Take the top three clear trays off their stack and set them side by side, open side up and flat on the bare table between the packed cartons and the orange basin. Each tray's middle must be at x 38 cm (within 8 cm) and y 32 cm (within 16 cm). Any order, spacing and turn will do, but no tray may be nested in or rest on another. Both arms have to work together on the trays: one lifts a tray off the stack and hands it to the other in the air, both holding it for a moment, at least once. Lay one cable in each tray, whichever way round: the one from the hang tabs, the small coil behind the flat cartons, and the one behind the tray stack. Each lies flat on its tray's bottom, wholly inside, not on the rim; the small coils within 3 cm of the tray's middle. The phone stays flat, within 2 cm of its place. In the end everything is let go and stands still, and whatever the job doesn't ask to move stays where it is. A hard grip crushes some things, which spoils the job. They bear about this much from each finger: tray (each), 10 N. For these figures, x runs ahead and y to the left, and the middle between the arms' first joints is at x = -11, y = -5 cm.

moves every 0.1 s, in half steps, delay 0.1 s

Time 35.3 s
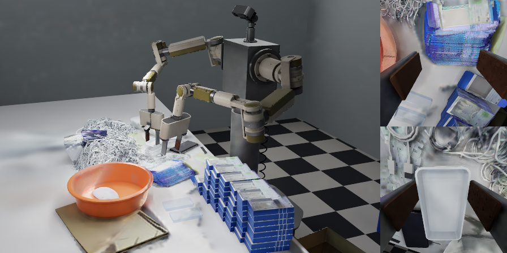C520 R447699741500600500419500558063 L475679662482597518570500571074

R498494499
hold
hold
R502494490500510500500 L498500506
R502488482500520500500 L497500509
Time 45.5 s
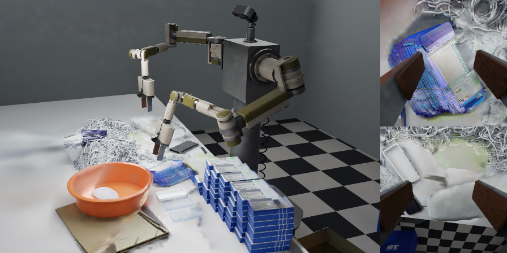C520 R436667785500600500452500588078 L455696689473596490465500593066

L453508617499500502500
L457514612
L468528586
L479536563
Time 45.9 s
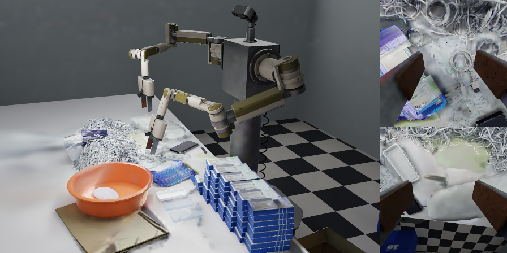C520 R436667785500600500452500588078 L445699711471595490464500593066

L491532531
L499520515
L499510504
hold
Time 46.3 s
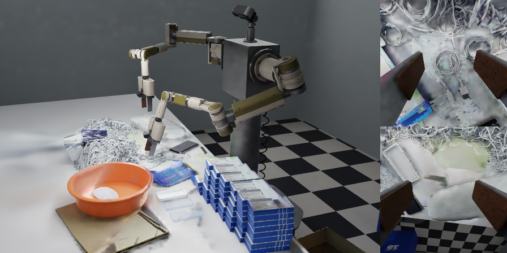C520 R436667785500600500452500588078 L444704714472595489464500593066

hold
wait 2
L502508501499498502500
L503514499499494502500
L506526500500492500500
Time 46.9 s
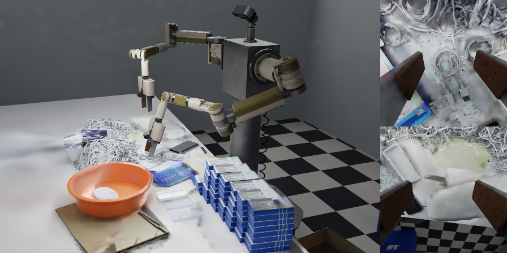C520 R436667785500600500452500588078 L444706714471595488463500593066

L506534500500490500500
L506532502502494501500
L504526501
L503518499
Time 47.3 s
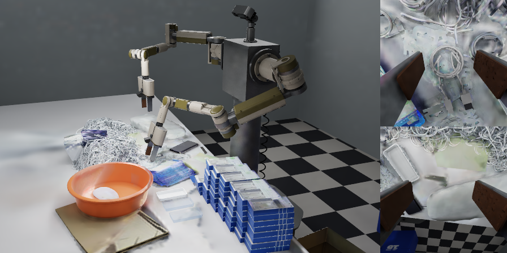C520 R436667785500600500452500588078 L445712715471595488459499591066

L500512500
L500506500
hold
hold
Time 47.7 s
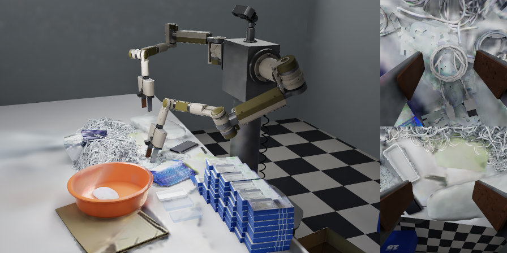C520 R436667785500600500452500588078 L445714714471595488459499591066

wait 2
L500500500500498500495
L500500500500498500495
L500500500500500500492
L500500500500500500492
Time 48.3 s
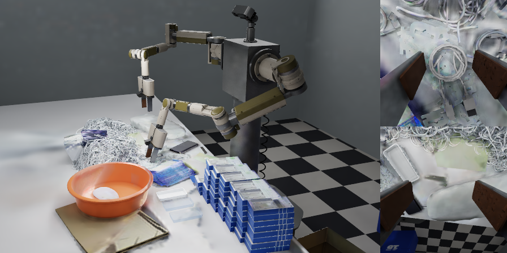C520 R436667785500600500452500588078 L445714714471595488458499591058

L500500500500500500492
L500500500500500500492
L500500500500500500492
L500500500500500500492
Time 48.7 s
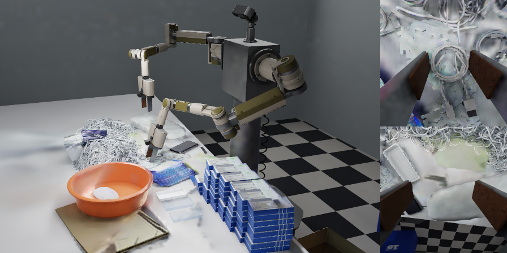C520 R436667785500600500452500588078 L445714714471595488458499591050

L500500500500500500495
L500500500500500500495
L500500500500500500506
hold
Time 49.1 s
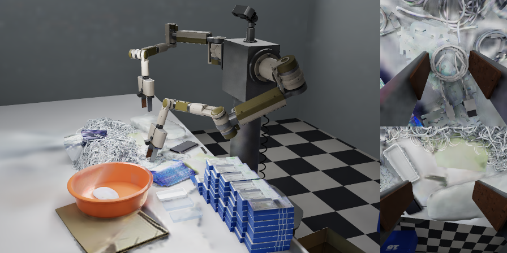C520 R436667785500600500452500588078 L445714714471595488458499591050

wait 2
L499494502
L500490500
L501474498
L501460496
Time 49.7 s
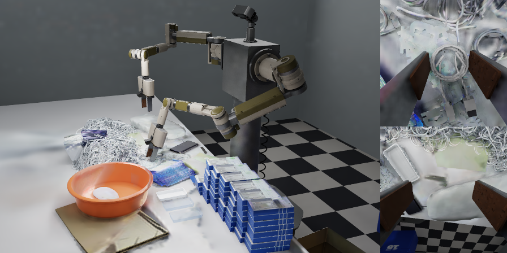C520 R436667785500600500452500588078 L446711715472595488459499591050

L500448494
L503442491
L502454490
L501468492
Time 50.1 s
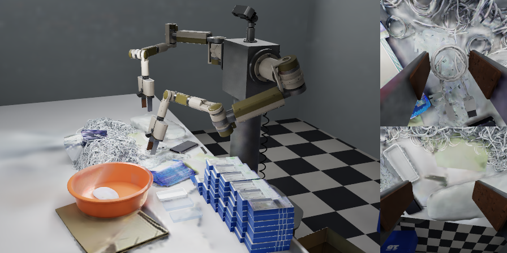C520 R436667785500600500452500588078 L446701713471595488459499591050

L499484496
L498496499
hold
hold
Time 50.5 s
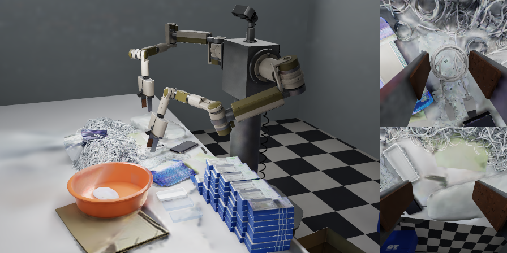C520 R436667785500600500452500588078 L446699713471595488459499591050

hold
L504492482
L508486467500504500500
L515482429499508502500
L523480398499512504500
L525490373499512504500
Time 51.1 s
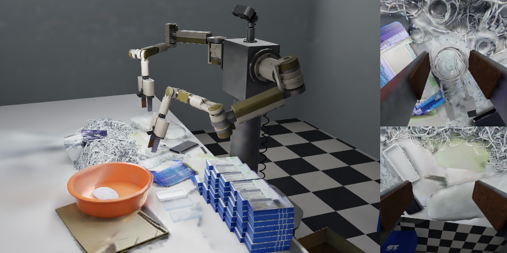C520 R436667785500600500452500588078 L450695700470595490464499593050

L529500364499514504500
L530506360497514503500
L531506358497512503500
L532506360499514504500
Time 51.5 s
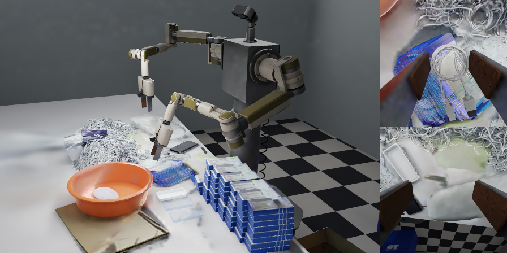C520 R436667785500600500452500588078 L456695673466594492475499597050

L532506360499514504500
L532506360499512504500
L534506361499512504500
L535516370499508504500
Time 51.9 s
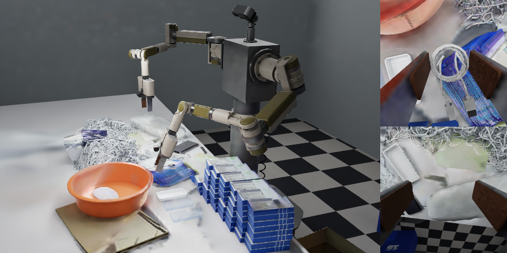C520 R436667785500600500452500588078 L462696645462592495487499599050

L533528380497504501500
L529540408
L525546431
L516538463
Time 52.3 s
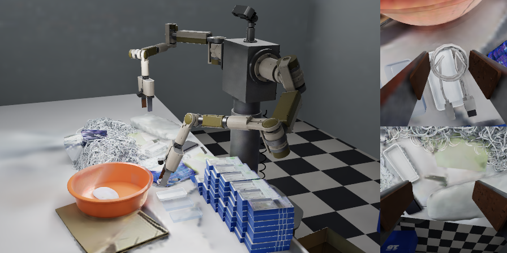C520 R436667785500600500452500588078 L468703626461592496489500599050

L508526484
L501512496
hold
hold
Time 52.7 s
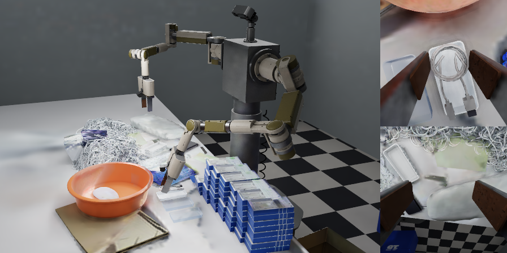C520 R436667785500600500452500588078 L469707624462592495488500599050

hold
L499502502
L499504504
L500510506
L500516506
L501518504
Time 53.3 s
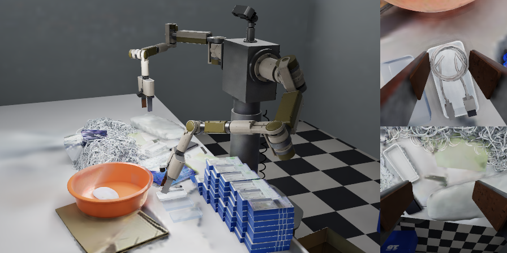C520 R436667785500600500452500588078 L469709625461592495489500599050

L499518502
L499514502
L499510502
L500504500
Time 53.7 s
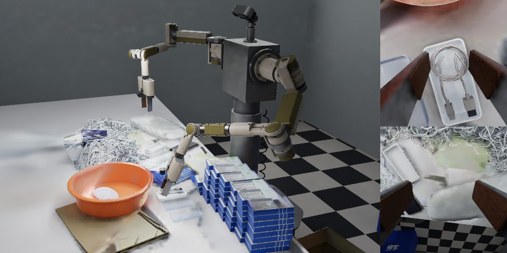C520 R436667785500600500452500588078 L469711625461592495489500599050

L500502500
hold
hold
L503500499
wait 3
L500500500502500501514
L501500498502500501512
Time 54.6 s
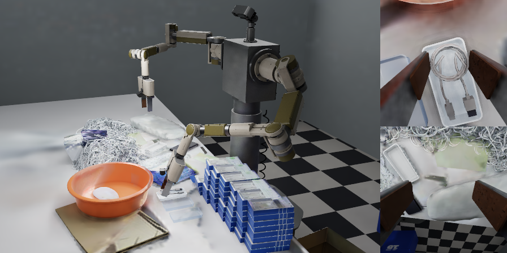C520 R436667785500600500452500588078 L469712625461592496489500599058

hold
hold
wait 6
L500492500
L499484502
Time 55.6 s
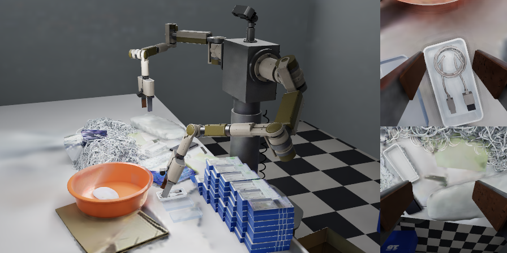C520 R436667785500600500452500588078 L469711625461592496489499599062

L498464516500506500500
L495446530499510502500
L490438556499520504495
L486438578499528502495
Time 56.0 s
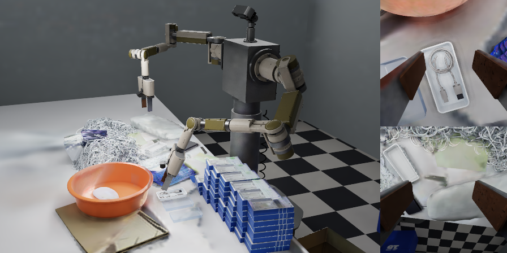C520 R436667785500600500452500588078 L469702631460592498496500600060

L473454597501534503500
L463468606501538504500
L456486614501540504500
L450498620502544505500
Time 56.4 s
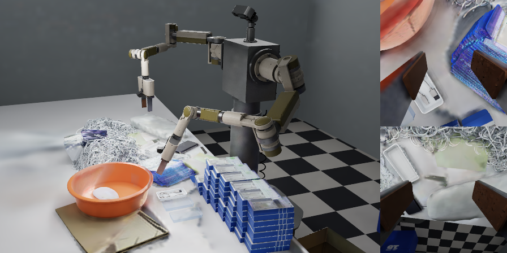C520 R436667785500600500452500588078 L462695653459591510524500597058

L449502622503544503500
L450502620503542503500
L447500621502544505500
L449502622503544503500
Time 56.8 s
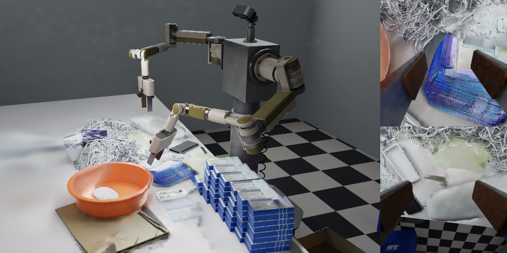C520 R436667785500600500452500588078 L451696677463589525555500584058

L451502623503544503500
L449500622503544503500
L450500620503542503500
L451500623504542501500
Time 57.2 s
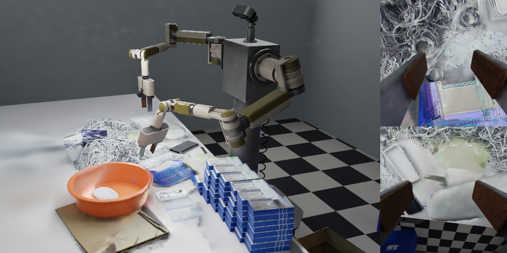C520 R436667785500600500452500588078 L440697702471588537579500561058

L456512614504540501500
L459520606504536501500
L472534581502526501500
L482540561502518501500
